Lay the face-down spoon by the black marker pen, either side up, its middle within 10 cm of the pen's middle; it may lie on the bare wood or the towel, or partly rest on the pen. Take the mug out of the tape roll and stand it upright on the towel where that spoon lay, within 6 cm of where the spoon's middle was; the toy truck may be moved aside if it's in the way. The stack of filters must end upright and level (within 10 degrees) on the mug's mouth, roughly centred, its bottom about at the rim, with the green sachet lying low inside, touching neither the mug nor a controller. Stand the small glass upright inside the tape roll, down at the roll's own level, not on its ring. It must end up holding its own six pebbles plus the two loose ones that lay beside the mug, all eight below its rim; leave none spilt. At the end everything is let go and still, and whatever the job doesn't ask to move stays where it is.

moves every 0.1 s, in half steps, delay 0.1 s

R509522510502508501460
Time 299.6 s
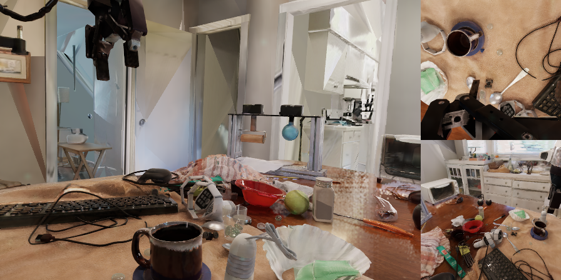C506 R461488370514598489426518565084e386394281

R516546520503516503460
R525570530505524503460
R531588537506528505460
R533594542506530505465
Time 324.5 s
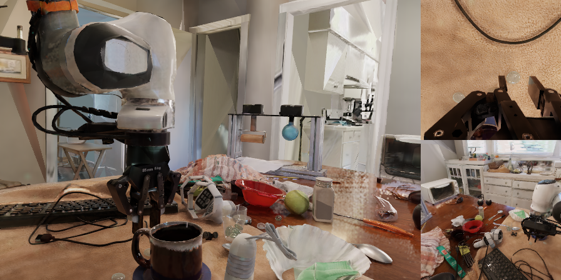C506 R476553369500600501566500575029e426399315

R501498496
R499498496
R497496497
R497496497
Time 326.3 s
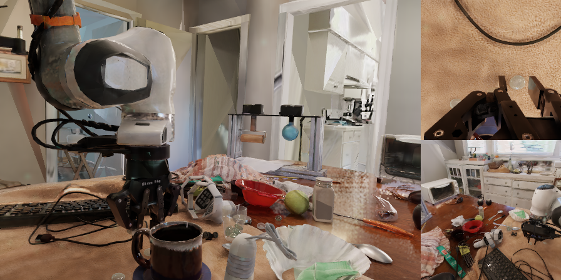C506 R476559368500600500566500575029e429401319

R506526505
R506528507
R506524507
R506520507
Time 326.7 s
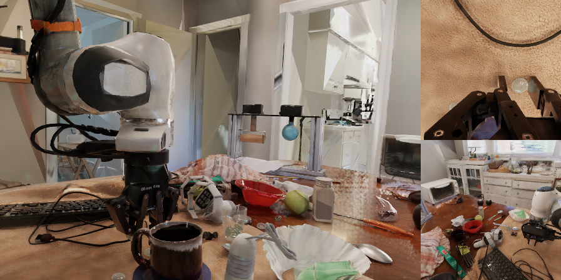C506 R475561368500600500566500575029e431402320

R508516506
R508514506
R508514506
R506512507
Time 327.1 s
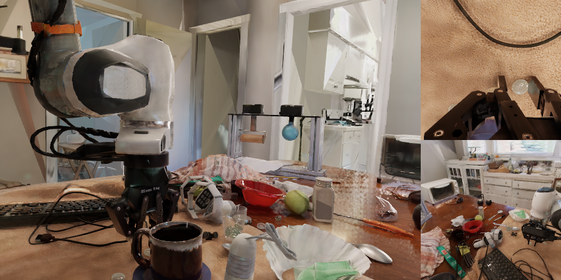C506 R476562368500600500566500575029e431403321

R506510505500500500471
R503510503498500501471
R502510501498500501474
R500510500498500501481
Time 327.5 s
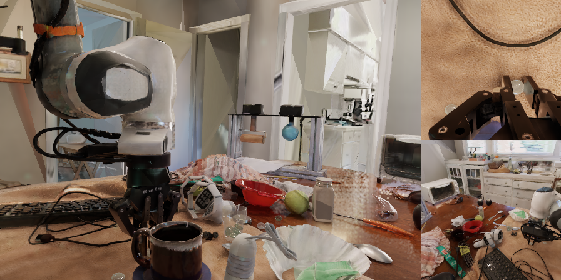C506 R476562369501600501566499575018e432403321

R500510500499500502481
R499510498499500502481
R499510498
R498510499
R498510499
R498510499
R498510499
R498510499
R498510499
R498510499
R498510499
R498510499
R498510499
R498510499
R498510499
R498510499
R498510499
R498510499
R498510499
R500482500
R502454501
R522424510
R539394518
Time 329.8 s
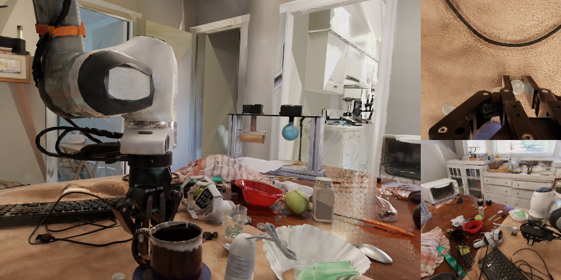C506 R477561369500600501566499575018e431403321

R557392525
R567402529
R571422529
R549450517
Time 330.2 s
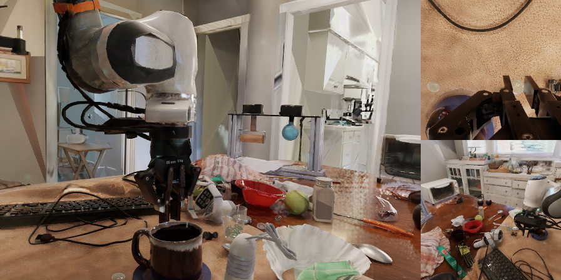C506 R488547375501600501568498574018e429400317

R550460521499496504490
R555466526499496504490
R568466534497496505490
R553474526497496505490
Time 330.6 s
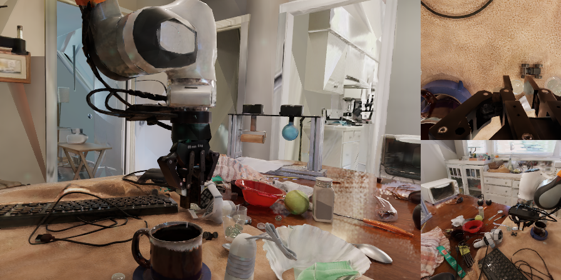C506 R495543378502600501568498574018e430400317

R560476528497496505490
R565476531497496505490
R570474534500496506490
R568486533500496506490
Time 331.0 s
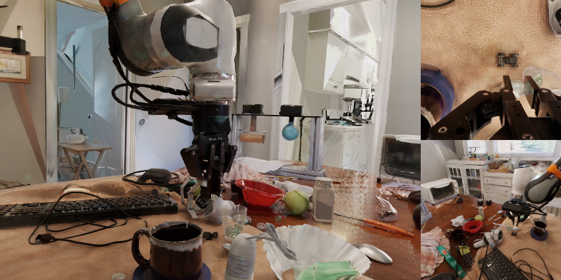C506 R504539383503600500568498574018e433403319

R559500531500496506490
R538506522500496506490
R523514516500496506490
R514518513500496506490
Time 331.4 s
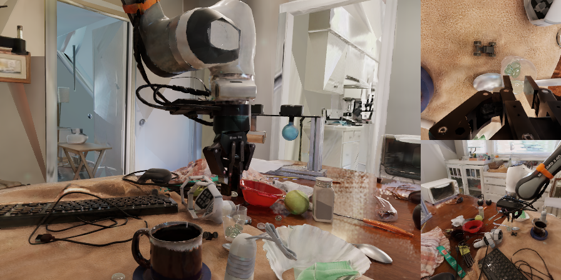C506 R513540387503600500568498574018e438407323

R509518510500496506490
R508516506500496506490
R506514505502496506490
R503504503502496506490
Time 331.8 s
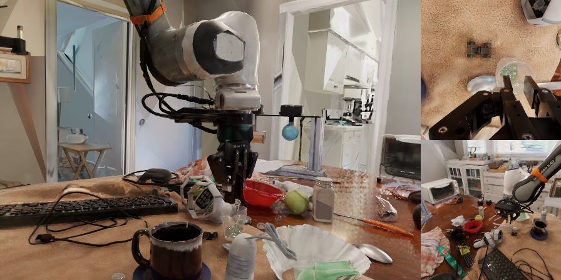C506 R515544388502600499567500574018e441410326

R503504503504496505490
R501504504504496505490
R501506504503496503490
R502506506
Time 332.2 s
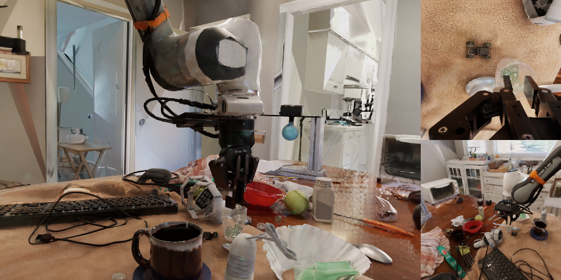C506 R515546388501600498567500574018e442411327

R502502506
R502496506
R502492506
R502490506505496503490
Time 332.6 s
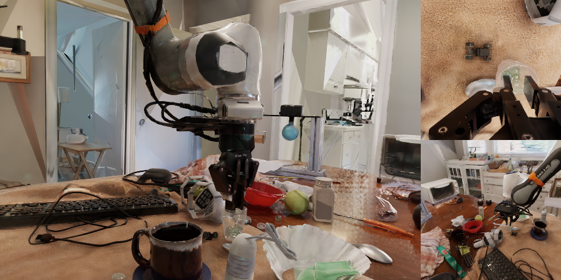C506 R515548388501600498567501574018e443412327

R502490506505496503490
R501490504
R500492500
R498494499
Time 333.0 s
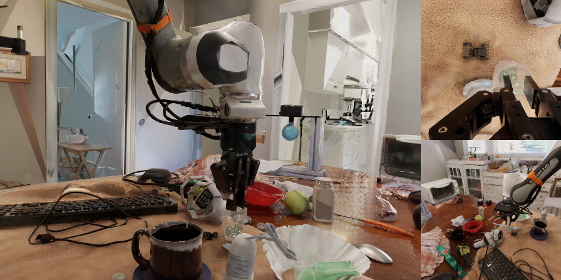C506 R516547389500600500566500575018e443412327

R496496499
R494496500
R494496500
R495496497
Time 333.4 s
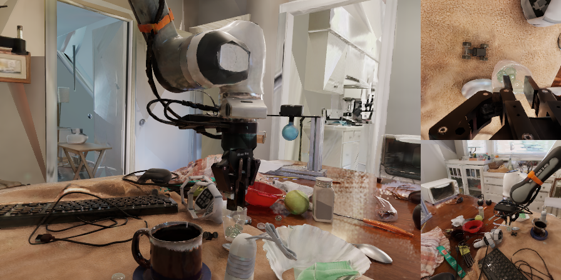C506 R516547389500600501566500575018e443412327

R497496497
R496496495
R496496495
R495498497
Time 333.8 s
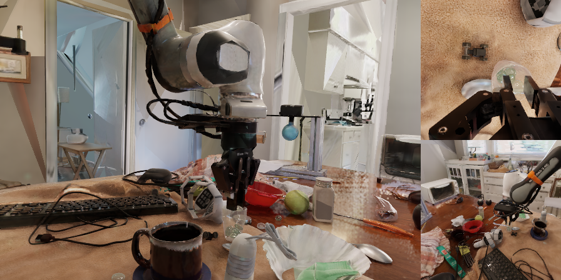C506 R516547389500600501566500575018e443412327

R495498497
R494500495
R494500495
R494500495
R497500497
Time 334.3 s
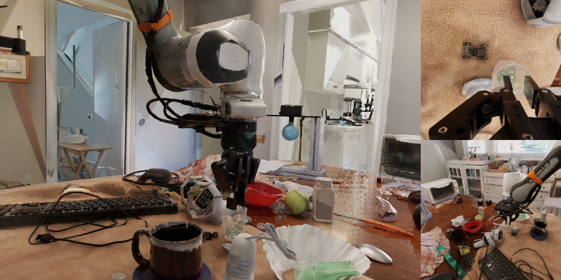C506 R516547389500600500566500575018e443411327

hold
hold
hold
hold
R500500500500502500514
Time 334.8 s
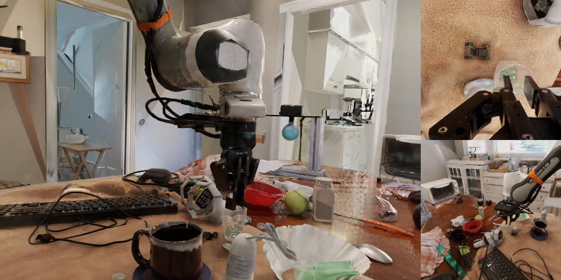C506 R515547389500600500566500575018e442411327

R500500500500502500508
R500500500500502500508
hold
hold
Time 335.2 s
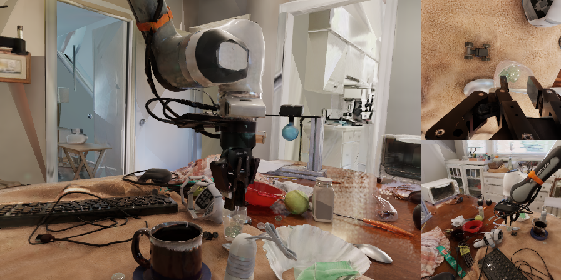C506 R515547389500600500566500575026e442411327

hold
hold
hold
hold
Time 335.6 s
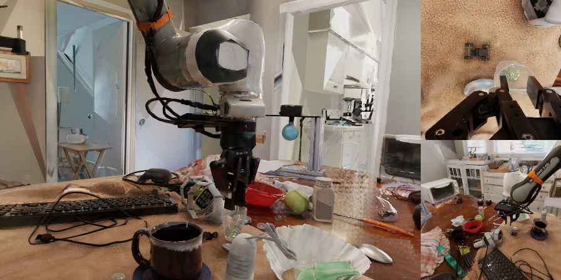C506 R515547389500600500566500575026e442411326

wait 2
R495474491
R491446482
R479444456500500500506
R468450432499498498506
R456466413
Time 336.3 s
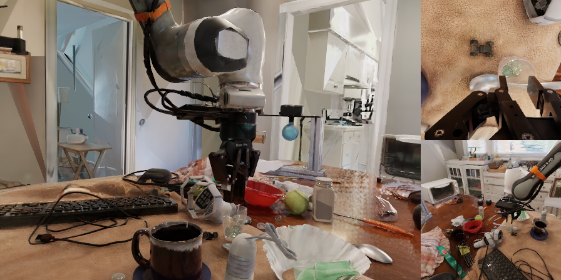C506 R514541385499600500567500574032e439407323

R462482428
R464488425
R468490424501494496500
R467492416503494495500
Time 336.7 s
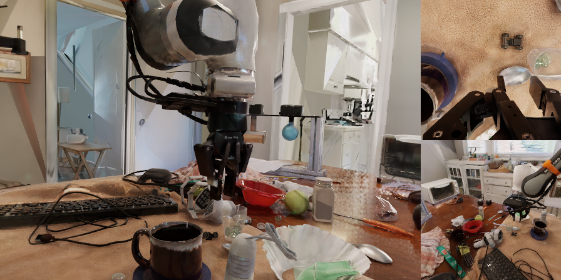C506 R507538374497600499569503573032e433402317

R478492431503492495500
R478490431502492493500
R479488435504492493500
R482490437502492493500
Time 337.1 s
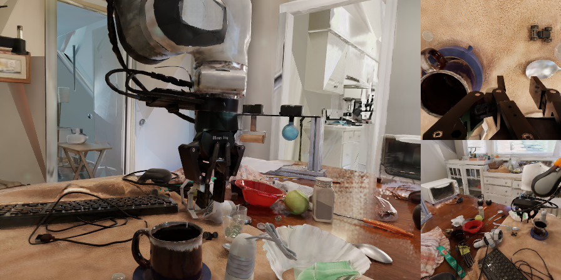C506 R502538365496600499569503572032e429399311

R485490440502492493500
R492490450502492491500
R497490461502490491500
R501492468502490491500
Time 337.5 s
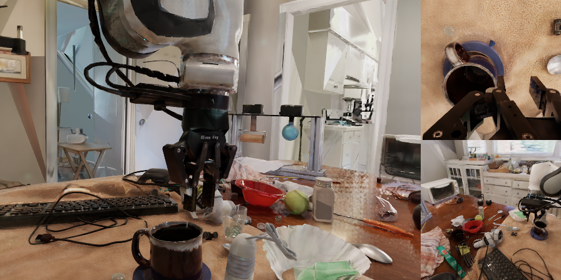C506 R498537356496600499569503572032e425396306

R505492474502490491500
R507494475502492491500
R510494476502492491500
R510494478500492492500
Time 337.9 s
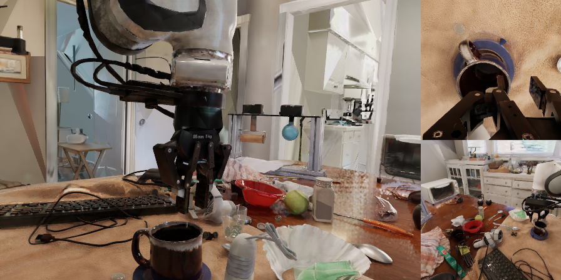C506 R495537352496600500569503572032e422395304

R510494478500492492500
R514494483500490492500
R515494487500492492500
R519494493502492491500
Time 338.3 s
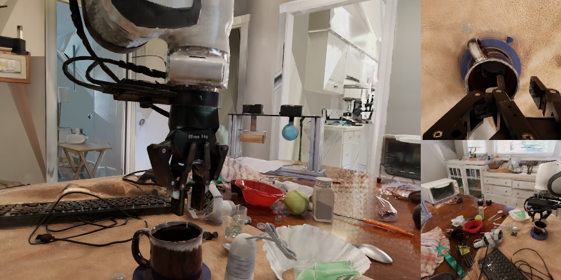C506 R494537350496600500569503572032e421395302

R521496494502492491500
R522496496502492491500
R522496496500492492500
R518496497500492494500
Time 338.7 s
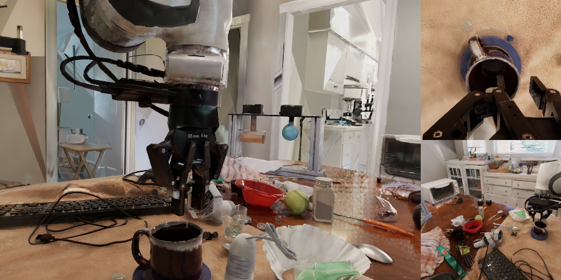C506 R495536350497600500568502573032e421394302

R512498499499494496500
R506498500
hold
hold
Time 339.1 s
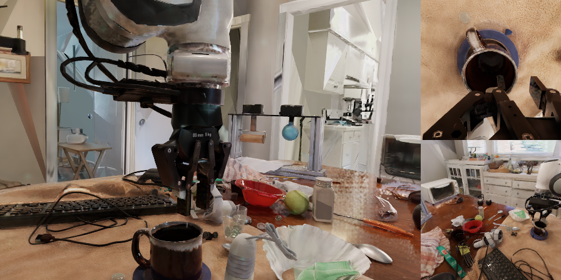C506 R497536349500600500566500575032e421394302

hold
R499520502
R497538503
R497552503
R496562501
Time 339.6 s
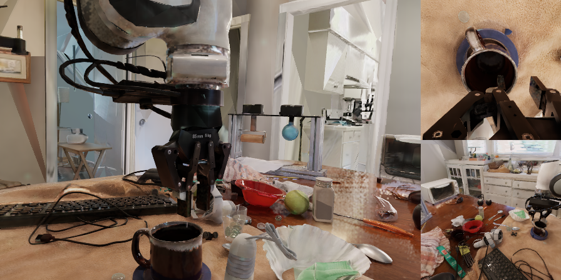C506 R497537349500600500566500575032e421395302

R497564503
R499562504
R500546506
R500532506
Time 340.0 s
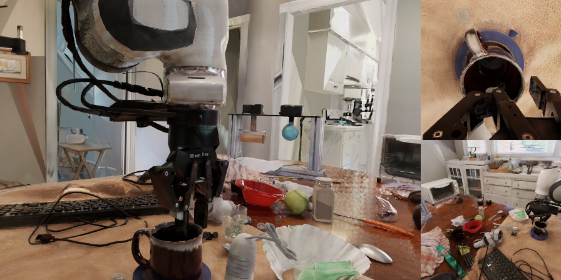C506 R496544349501600500565500576032e425396305

R500520508
R502514508
R502512508
R502512508
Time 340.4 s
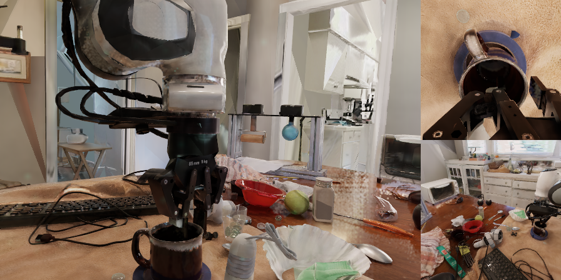C506 R496546349501600499565500576032e427397307

R502510508502502501468
R504506507502502501468
R505502503500502500470
R504500501500500500480
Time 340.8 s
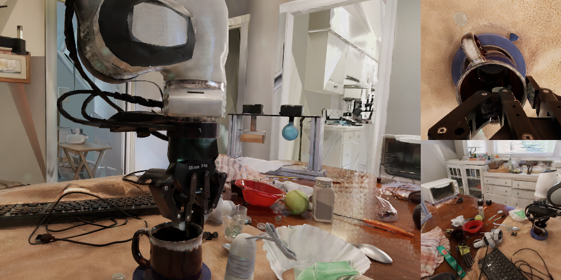C506 R496547349500600500566500575015e428397308

R502498499500500500489
R499498498500500500494
R499498498500500500494
R499498498500500500494
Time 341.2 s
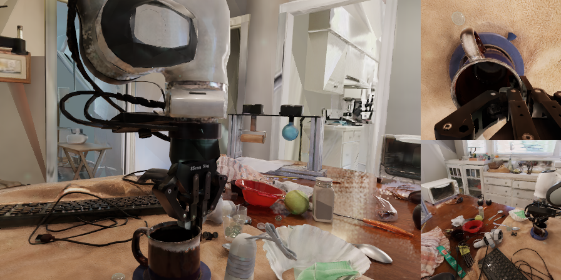C506 R496547350500600500566500575006e428397308

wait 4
R498470499
R498442499
R497406505
R495374512
R490380536
R482400559
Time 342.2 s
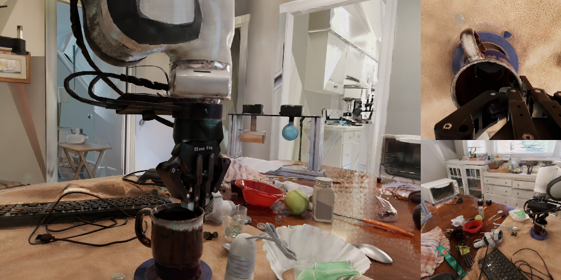C506 R497538351499600501566500575006e424396304

R477428571
R474462582
R477484588494504502494
R480496591494504502494
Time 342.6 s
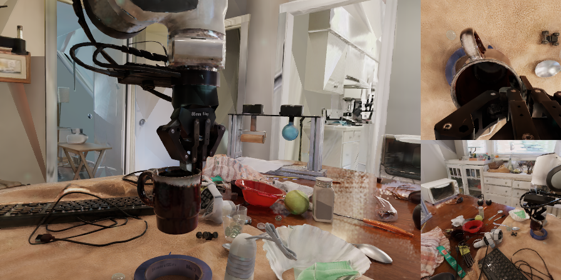C506 R494528363500600503565498576006e419394303

R489502570494504502494
R492508573494504502494
R493510577494506502494
R491508590494506502494
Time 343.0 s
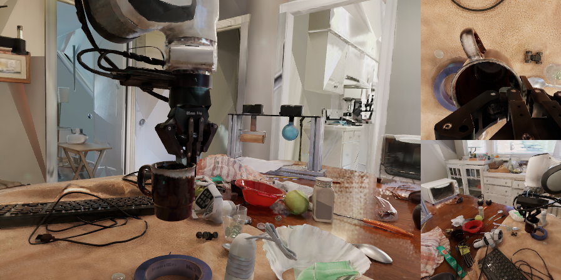C506 R492529374500600502565498576006e421395307

R492506573494506502494
R491506577496504499494
R492508581496504499494
R491510590496504499494
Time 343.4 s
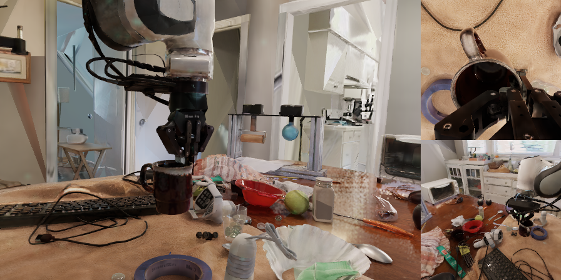C506 R491530384500600502565498576006e424397312

R494508573494504500494
R495522570494504500494
R498534565494504500494
R498538559494504500494
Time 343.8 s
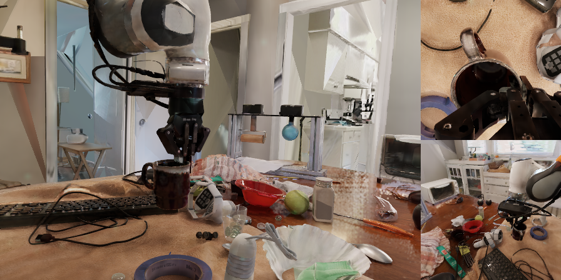C506 R489532396499600503565498576006e427400318

R500548544493504498494
R504548528495504497494
R507546517494504495494
R509540510496504495494
